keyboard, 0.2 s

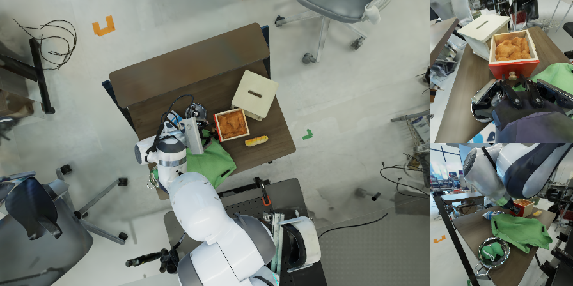R -8 1076 124, 72 62 31, 25 19 -95, 45. Camera 1126, 0 100 6, 100 0 0

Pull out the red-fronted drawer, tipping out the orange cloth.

> x39
